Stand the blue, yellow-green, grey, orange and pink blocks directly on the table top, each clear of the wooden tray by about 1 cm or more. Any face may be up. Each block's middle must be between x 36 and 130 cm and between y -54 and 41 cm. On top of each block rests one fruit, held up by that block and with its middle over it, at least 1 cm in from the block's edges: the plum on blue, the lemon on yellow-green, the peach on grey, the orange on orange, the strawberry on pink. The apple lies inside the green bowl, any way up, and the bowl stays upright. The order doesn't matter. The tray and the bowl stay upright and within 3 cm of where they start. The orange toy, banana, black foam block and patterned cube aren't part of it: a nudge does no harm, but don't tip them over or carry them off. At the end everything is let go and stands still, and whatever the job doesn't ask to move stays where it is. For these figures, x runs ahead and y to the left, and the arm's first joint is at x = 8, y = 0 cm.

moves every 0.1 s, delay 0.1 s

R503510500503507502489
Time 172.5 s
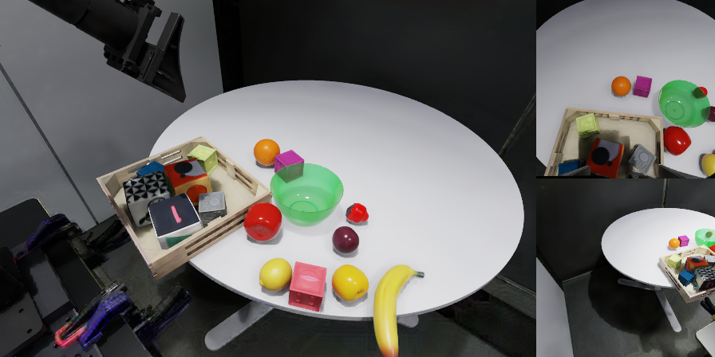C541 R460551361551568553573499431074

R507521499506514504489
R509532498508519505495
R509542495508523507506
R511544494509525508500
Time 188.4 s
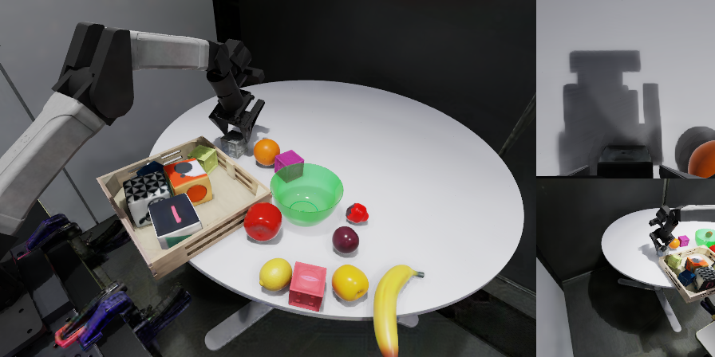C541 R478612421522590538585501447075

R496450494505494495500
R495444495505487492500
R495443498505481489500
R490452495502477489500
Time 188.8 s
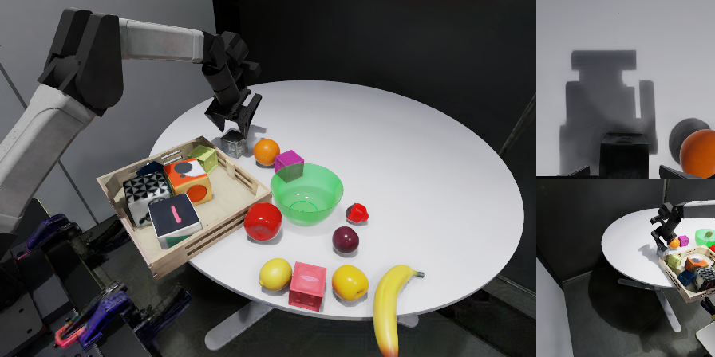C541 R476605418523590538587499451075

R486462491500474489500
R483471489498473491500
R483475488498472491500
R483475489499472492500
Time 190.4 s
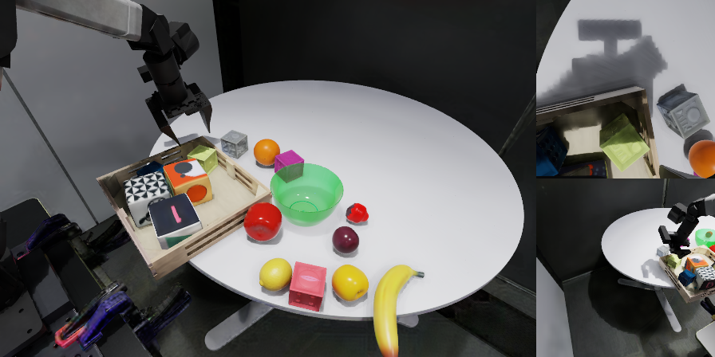C541 R455596395503596529585482550075

R480487489505470495500
R475489485504472497500
R472489484504475497500
R468492480504480499500
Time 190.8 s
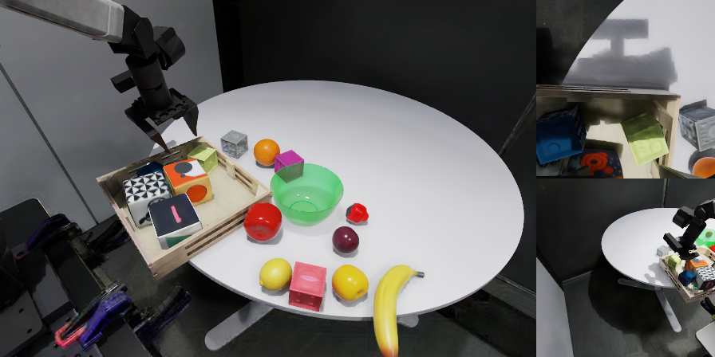C541 R448596387497597525566483573075

R466494478503485501500
R477494487504491501500
R480498490504493502500
R482502490502494502500
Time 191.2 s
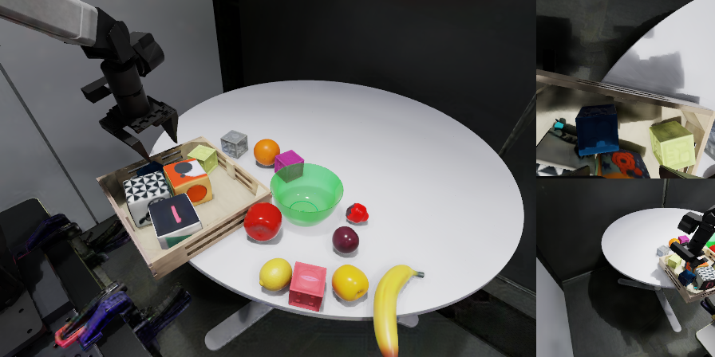C541 R440596381494597522558486580075

R480505488501495503500
R483502493502495502500
R487502498503496502500
R491502501503497502500
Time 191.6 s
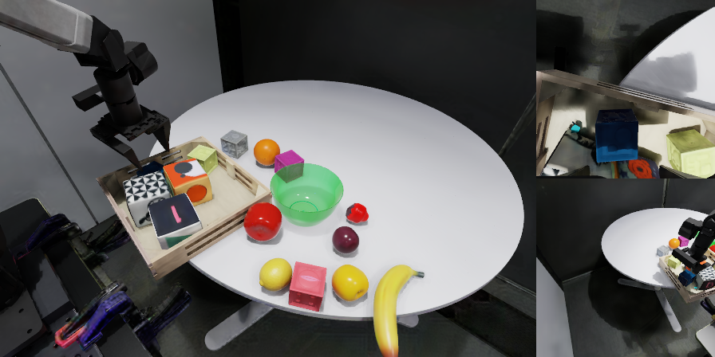C541 R436599377492598517555490583075

R493504502503498502500
R494506502502498503500
R493509502501498503500
R493512502500497503500
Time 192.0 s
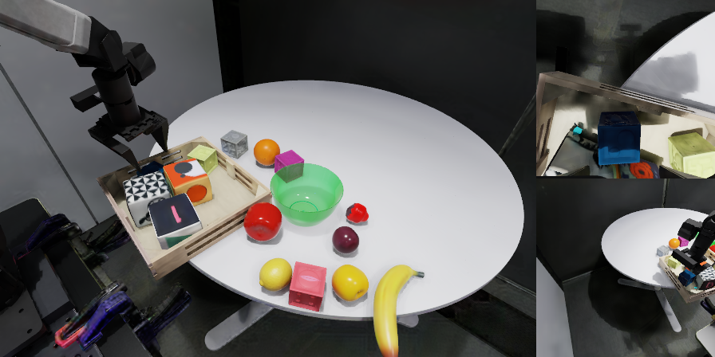C541 R435600377491598516555491583075

R493513503500497503500
R494511504501498503500
R495506504502498503500
R496503505503498502500
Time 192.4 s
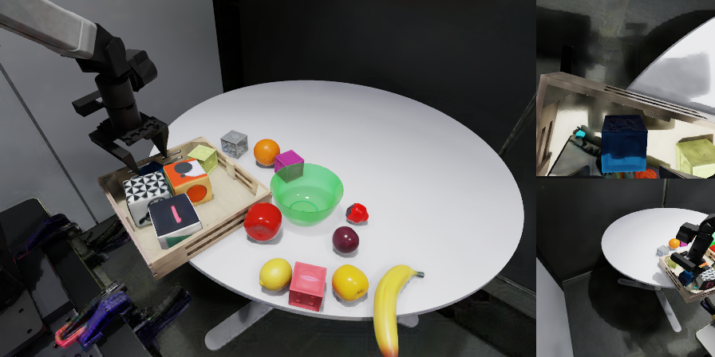C541 R434603377490599513554495584075

R496502506503498502500
R497502505503498502500
R497501505504498502500
R497501505504499502500
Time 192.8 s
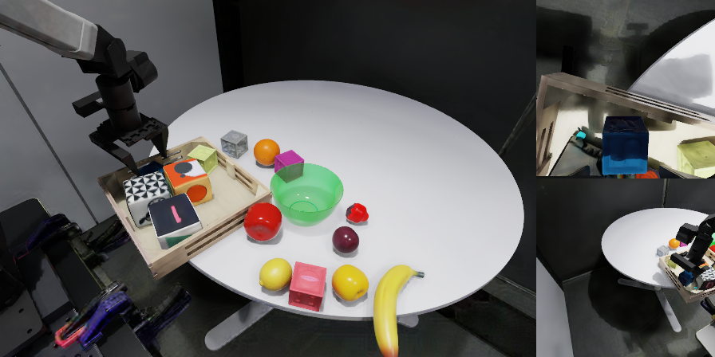C541 R434603377489599513554495584075

R498501504503499501500
R499501502
hold
R500501498
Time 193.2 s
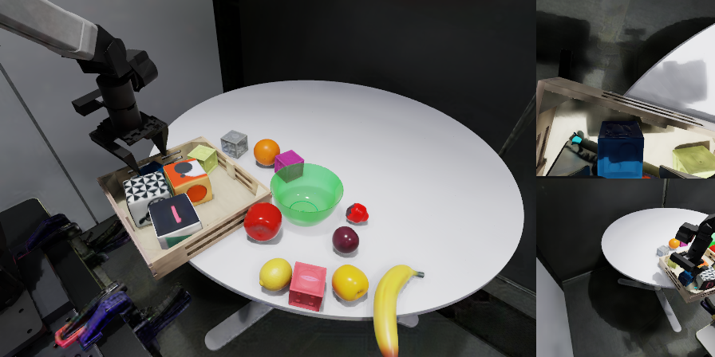C541 R433603379488598516553493585075

R500501497
R500499498
hold
hold
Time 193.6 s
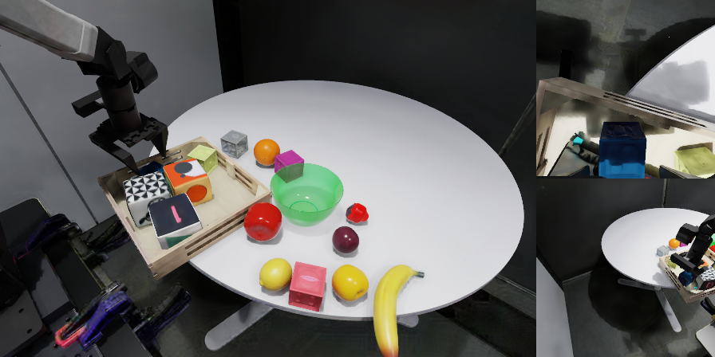C541 R433604378487598515553494585075

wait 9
R499504500500504500500
R497510501499507501500
R497514501498507501500
R496517503497506501500
R497517502496504501500
R497519501495503501500
